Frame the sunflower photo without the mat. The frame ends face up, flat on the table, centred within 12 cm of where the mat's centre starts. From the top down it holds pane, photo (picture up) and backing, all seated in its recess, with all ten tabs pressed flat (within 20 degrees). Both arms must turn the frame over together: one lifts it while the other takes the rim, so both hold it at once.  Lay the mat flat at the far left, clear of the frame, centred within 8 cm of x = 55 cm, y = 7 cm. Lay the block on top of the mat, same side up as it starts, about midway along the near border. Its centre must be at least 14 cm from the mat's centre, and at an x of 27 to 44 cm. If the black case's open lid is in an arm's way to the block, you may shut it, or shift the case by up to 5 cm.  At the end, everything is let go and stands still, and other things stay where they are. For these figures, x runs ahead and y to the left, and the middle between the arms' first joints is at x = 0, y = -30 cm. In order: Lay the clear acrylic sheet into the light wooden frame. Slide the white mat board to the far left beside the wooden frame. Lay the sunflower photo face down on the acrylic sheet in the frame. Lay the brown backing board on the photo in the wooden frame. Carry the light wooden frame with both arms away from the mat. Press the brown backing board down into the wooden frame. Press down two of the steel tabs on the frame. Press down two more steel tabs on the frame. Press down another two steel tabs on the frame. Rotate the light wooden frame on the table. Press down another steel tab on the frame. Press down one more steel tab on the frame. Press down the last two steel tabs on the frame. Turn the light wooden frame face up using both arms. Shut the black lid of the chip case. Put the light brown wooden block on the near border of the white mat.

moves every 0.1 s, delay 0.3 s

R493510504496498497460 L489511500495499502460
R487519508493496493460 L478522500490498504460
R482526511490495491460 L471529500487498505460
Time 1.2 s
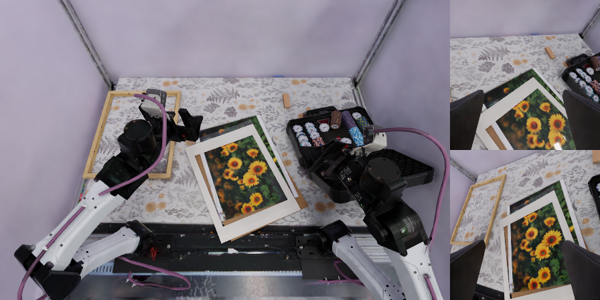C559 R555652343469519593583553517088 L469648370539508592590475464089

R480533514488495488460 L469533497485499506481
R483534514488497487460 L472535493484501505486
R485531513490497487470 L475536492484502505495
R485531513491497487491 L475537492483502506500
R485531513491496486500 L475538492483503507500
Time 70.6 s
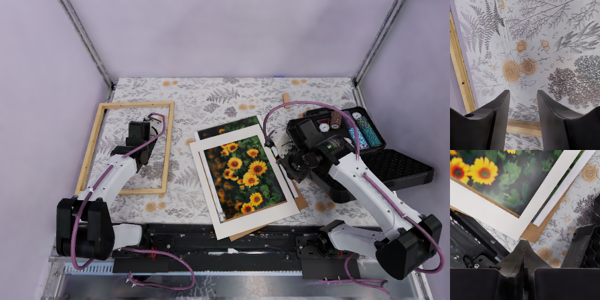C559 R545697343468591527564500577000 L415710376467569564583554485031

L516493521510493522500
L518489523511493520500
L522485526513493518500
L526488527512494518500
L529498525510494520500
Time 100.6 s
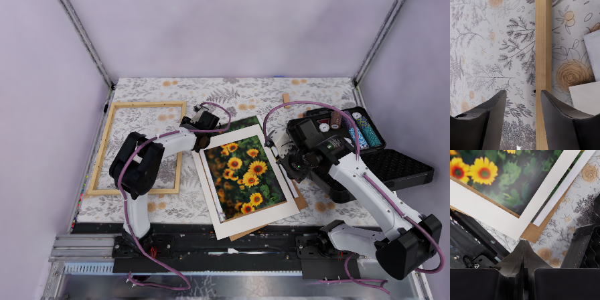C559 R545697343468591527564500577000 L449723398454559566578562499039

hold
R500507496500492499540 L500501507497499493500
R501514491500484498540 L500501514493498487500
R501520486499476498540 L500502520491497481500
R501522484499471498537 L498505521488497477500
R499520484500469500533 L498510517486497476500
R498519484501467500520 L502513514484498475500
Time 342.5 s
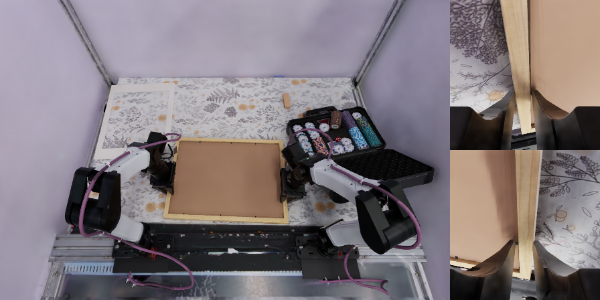C559 R547733337485599508599515497022 L443734345515599504599486490020

R501499499502500503500 L500499500
R499499499 L502500501
R499500499 L502499502
L502499501
L502499501
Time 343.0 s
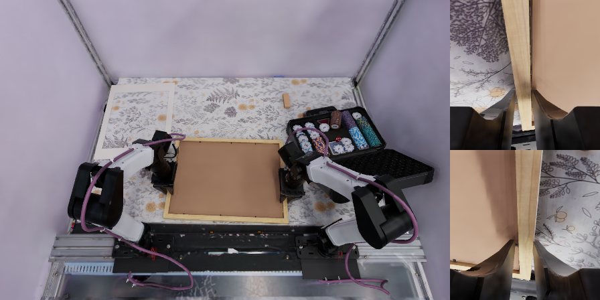C559 R547733337486599509599514497022 L443734345511599502599489491019

R499502499498499498500 L504501503500500502500
R499504499496499496500 L505503505500499504500
R499506499495499493500 L506505507500498505500
R499508500494499491500 L507506508500497506500
R499507500495499492500 L507506508500497505500
R500507500498499493500 L507506508501497503500
R501500499500500496509 L504499508502497500500
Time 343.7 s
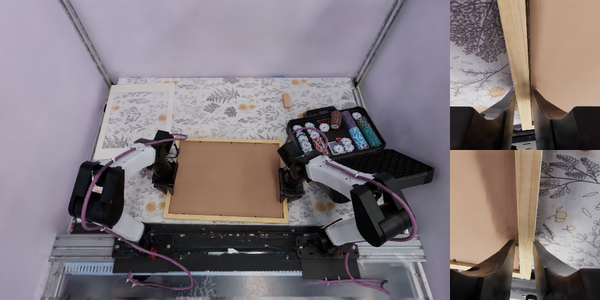C559 R547733337488599505599512497022 L443734345508600501599492490019

R503493498502500498500 L502492508504497498500
R503491498503500498514 L502490508505497498507
R503489498504500498500 L502488508506497498507
R504487498506501503500 L502485507508497492505
R507487497507501508491 L500483507509496486500
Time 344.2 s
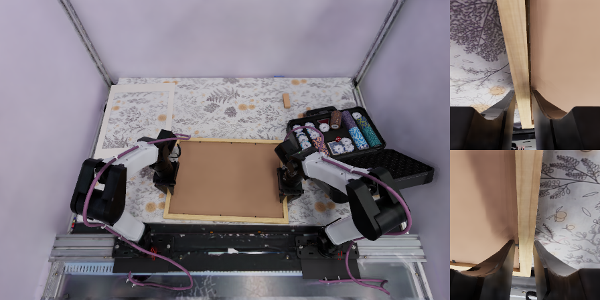C559 R547733337490599504599510497025 L443733345505600500599495490020

R508488496508502514488 L498484505510496480500
R507488500510502519490 L498488503509497477500
R503491502508500514500 L502493502507500482500
R499494503505498508500 L505496503505502488500
R496496503502497503500 L507498504504503493500
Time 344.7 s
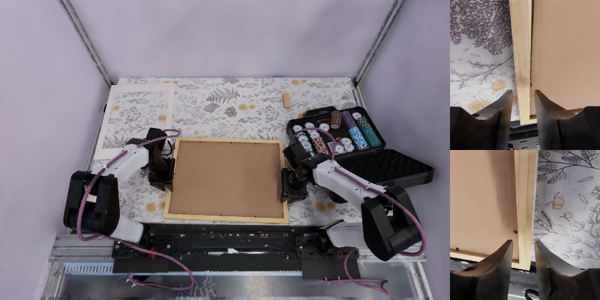C559 R549729335478597514597523495024 L441729346519598510598481496025

R498498503501497501500 L506499504504503496500
R499499502 L504499503503502497500
R500499502 L503499503503501498500
R501499502 L502499503503500499500
R501499502 L501499503
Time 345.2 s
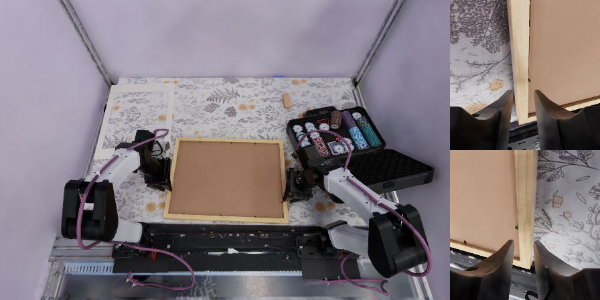C559 R549727336470594517595531496024 L442728346529595511596472494025

R500499502 L500499502
R500498503
R500498503
R500498503
R500498503
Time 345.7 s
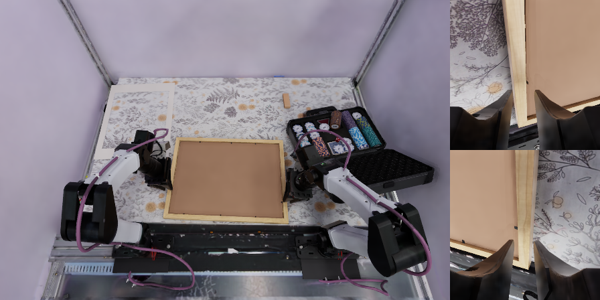C559 R549728336471594517595530497024 L443728347530594514595471493025

R500498502
hold
hold
hold
hold
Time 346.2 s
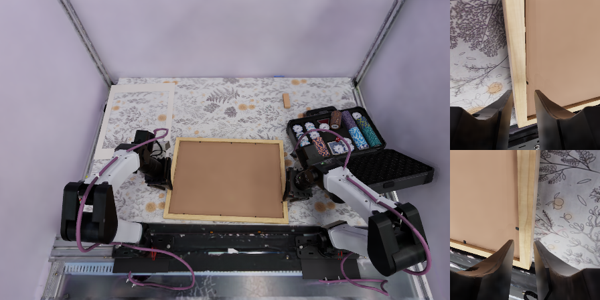C559 R549727336470594517595531498024 L443728347530594514595471493025

R501501501501501501488 L499501500500500498487
R502502501501501503488 L498503501500499496487
R502503502502501505492 L497504501501499495490
R502505502503501506500 L496506501501499494500
R501506500503500507500 L497506501502500494500
R500508497502500508500 L497505502502501493500
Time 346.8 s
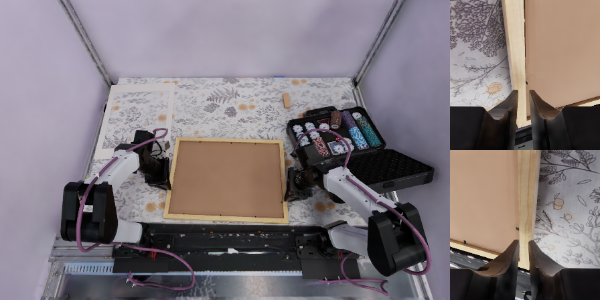C559 R549727337470594518595531497012 L442728347531594515595469495013

R499509496501499507500 L499506502502501495500
R498510496500499506500 L500508502502502496500
R497510496500499504500 L502509500501502498500
R497510495500499503500 L502509500
R498510495499499503500 L501508501
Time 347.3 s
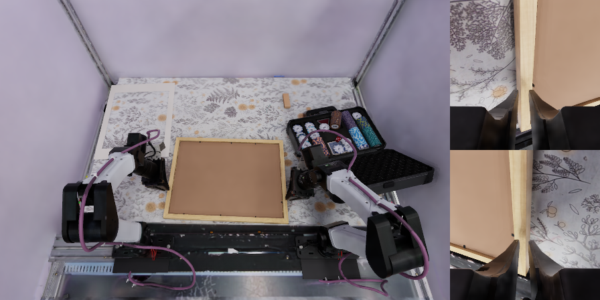C559 R550729338466592521593535497012 L441729348536592517593464496013

R498510494498499503500 L501508501
R498510494498500503500 L501508500
R498510493498499502500 L501508499
R499509493498500502500 L501507499
R499507493498500502500 L501505499
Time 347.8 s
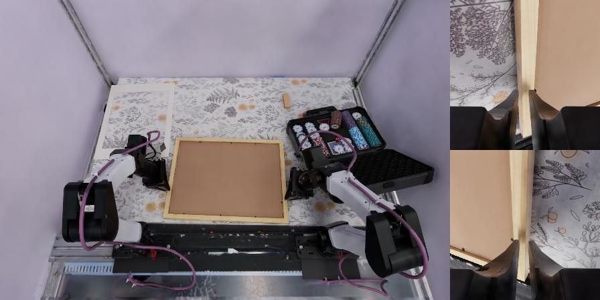C559 R550730339465591523593536498012 L441731348536591518593464496013

R499507493498500502500 L501505499
R499507492497500502500 L501504498
R499507492497500502500 L501504498
R499506493498500502500 L501504498
R499504495 L500504498
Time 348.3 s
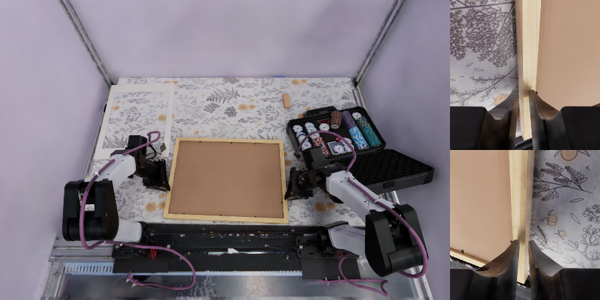C559 R550731339465591523593537498012 L441732348537591518593464495013

R500504495 L500504498
R502504495 L499504498
R502504495 L499503498
R503504496 L499503498
R503504496 L499503498
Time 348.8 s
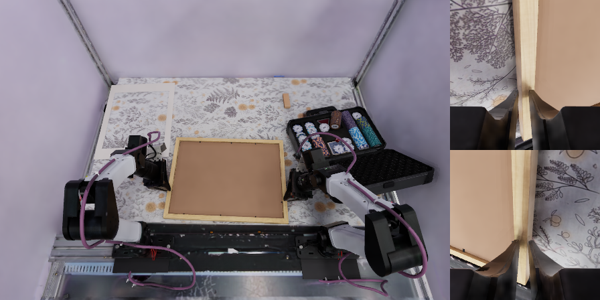C559 R549731338462590523592540498012 L441732348538591518593462495013

R503504496 L499504498
R503504496 L499499497
R503504496 L499494496
R503504496 L498495495
R503503496 L498496495
R503504496 L498497495
R503504496 L499499495
R503504496 L499501495
R503504496 L499503495
R503504496 L498503495
R503504496 L498503495
R503504496 L498503494
R503504496 L499502495
R503504496 L499503494
R503504496 L499503495
R503503496 L498503495
R503504496 L498502495
R503504496 L498497495
R503504496 L499492495
R503504496 L499492494
R503504496 L498492495
R503504496 L498492496
R503504496 L498492499
R503504496 L499492500
R503504496 L499492501
R503504496 L499492502
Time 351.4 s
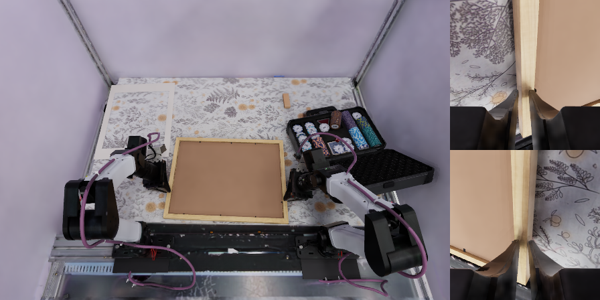C559 R549731338462589523592540498012 L441732347538591516592462496013

R503504496 L499494502
R503504496 L498496503
R503504496 L498497504
R503504496 L499499503
R503504496 L499500502
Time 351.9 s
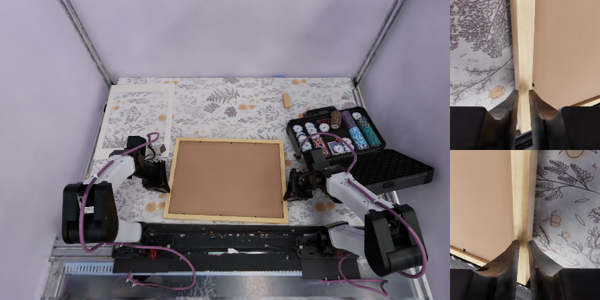C559 R549731338462589523592540498012 L441730346538591516592462495013

R503504496
R503504496
R503504496
R503504496 L500503501
R503504496 L500504501
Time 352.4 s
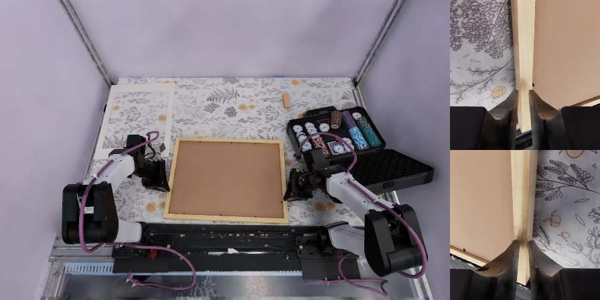C559 R549731338462589523592540498012 L441730347537591517593463495013

R503504496 L500506500
R503504496 L500508501
R503504496 L500510500
R503504496 L500511499
R503504496 L500511498
R503503496 L500511496
R503504496 L500511495
R503504496 L500511494
R503504496 L500511494
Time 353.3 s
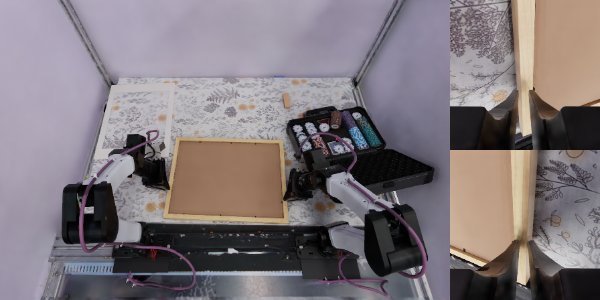C559 R549731338462589523592540498012 L441730348537591519593463494013

R503504496 L500509494
R503504496 L500505497
R503504496 L500502499
R503503496 L500502499
R496500496 L508500497
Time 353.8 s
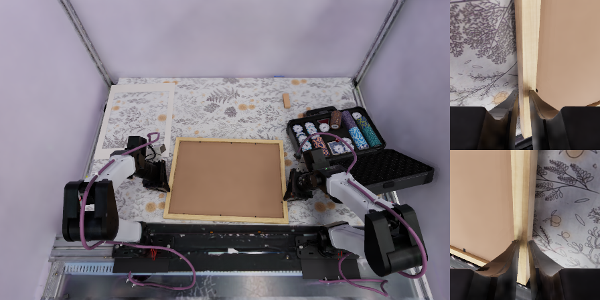C559 R549731338462589523592540498012 L441732347537591517593463495013

R488497497 L516499495
R482494498 L522497494
R476491500 L526495493
R478491500497501502500 L524496493498499497500
R478491500497501505500 L524497493497499493500
R479491500497501508500 L524499492497499490505
R478491500498501509500 L524500492496499489505
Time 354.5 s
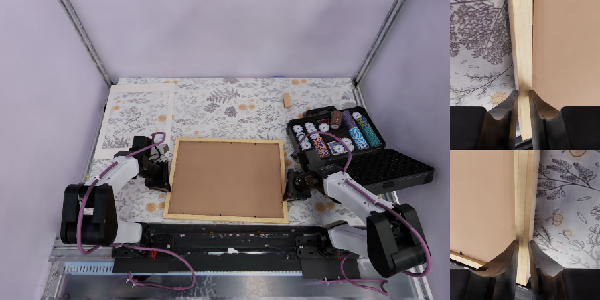C559 R548731338470592523595531499014 L442732347530594519596471493013

R478491500498500509500 L523502492496499489505
R478491500498500509500 L521504492496500490500
R478491500498500509500 L519505492496501491500
R478491500498500509500 L517506492495501492500
R481492500498500509500 L516507493492502498500
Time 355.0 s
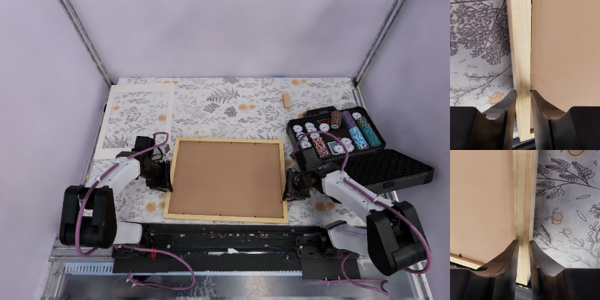C559 R548731338471593523595530498014 L443732347529593520596471494018

R483493500498500509500 L515508494489503503500
R486495499498500509500 L512508495488503509500
R488496499498499509500 L508507497488502513500
R490497498498499509500 L506508497489501514500
R492498498499499509500 L505510497490500515500
